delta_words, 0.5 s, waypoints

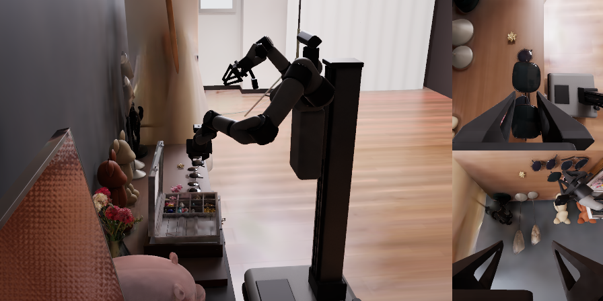R -2 439 2063, -78 62 -8, 8 -2 -100, 89. L -118 727 1888, -13 83 54, 99 7 13, 38. Camera 838, 0 34 94, 100 0 0

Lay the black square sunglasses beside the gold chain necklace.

L left 23 down 12 away 195 ccw 3 close 4
